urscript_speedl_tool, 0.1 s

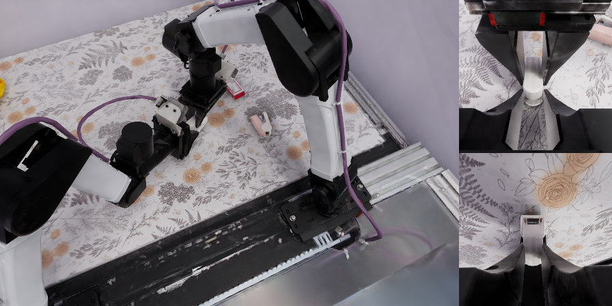R -85 648 445, -5 100 -5, 84 1 -55, 22. L -99 665 424, 55 25 80, 82 0 -57, 27. Camera 690, 0 88 47, 100 0 0

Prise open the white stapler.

speedl(in_tool([0.034, 0.000, -0.049, 0.00, -0.58, 0.02]), a=5) # right
rq_move(198) # right
speedl(in_tool([0.005, 0.009, 0.007, 0.00, 0.05, 0.01]), a=5) # left
rq_move(222) # left
